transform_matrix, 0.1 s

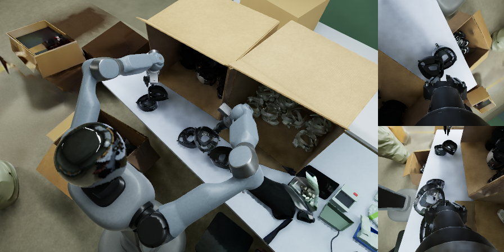R 577 -49 134, -7 42 -90, 100 2 -6, 10. L 600 466 124, 3 35 -94, -73 65 22, 22. Camera -16 -362 1276, 40 33 -85, 63 -78 0
right matrix: 0.005 0.998 -0.067 0.577 0.907 0.024 0.420 -0.049 0.421 -0.063 -0.905 0.134; gripper: 0.010
left matrix: -0.688 -0.725 0.032 0.600 -0.673 0.654 0.346 0.466 -0.272 0.216 -0.938 0.124; gripper: 0.022

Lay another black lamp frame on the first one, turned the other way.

right matrix: -0.135 0.987 -0.087 0.575 0.903 0.159 0.400 0.020 0.408 -0.025 -0.912 0.124; gripper: 0.000
left matrix: -0.687 -0.726 0.033 0.599 -0.674 0.653 0.347 0.466 -0.273 0.216 -0.937 0.124; gripper: 0.023
